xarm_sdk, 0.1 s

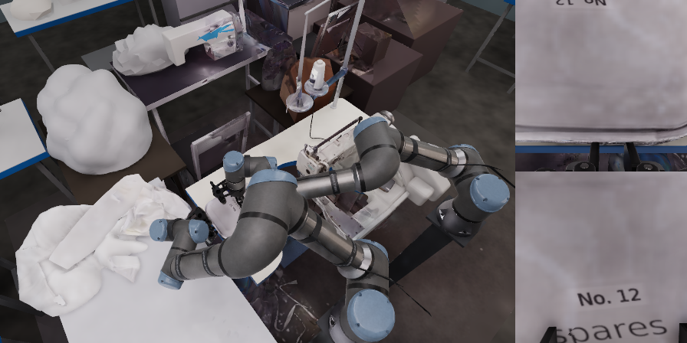R 627 307 65, 0 1 -100, 100 -9 0, 88. L 598 457 35, -1 -58 -81, -100 1 0, 22. Camera 66 626 1201, 46 -35 -81, -62 -79 -1
right.set_servo_cartesian([626.6, 306.8, 64.8, -179.9, -0.3, 84.8])
right.set_gripper_position(850)
left.set_servo_cartesian([598.4, 457.2, 35.0, -179.9, -35.4, -90.8])
left.set_gripper_position(210)

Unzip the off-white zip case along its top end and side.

right.set_servo_cartesian([625.5, 305.3, 61.7, -179.7, 0.0, 84.8])
right.set_gripper_position(849)
left.set_servo_cartesian([593.9, 458.1, 37.0, -179.9, -35.4, -90.5])
left.set_gripper_position(206)
